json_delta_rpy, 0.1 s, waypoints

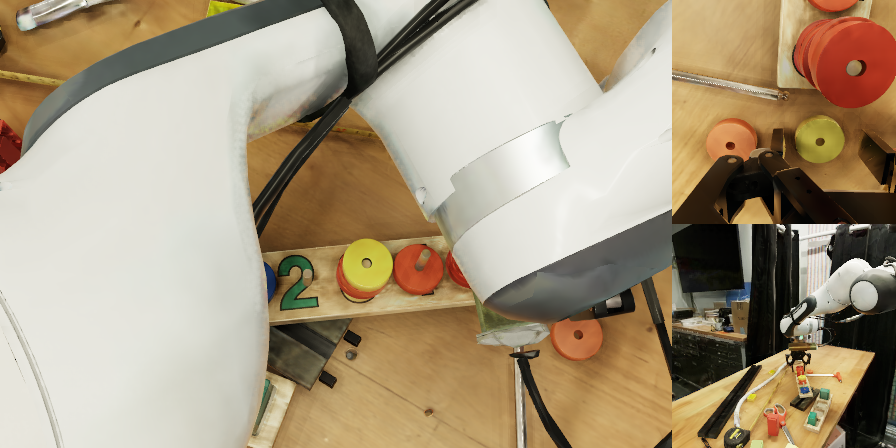R 689 -152 20, -2 1 -100, 64 77 -1, 53. Camera 461 -134 677, 20 17 -96, 64 -76 0

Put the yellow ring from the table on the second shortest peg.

{"arm": {"position": {"x": 2.5, "y": -1.1, "z": -4.0}, "rotation": {"roll": -0.4, "pitch": -0.5, "yaw": 0.1}}}
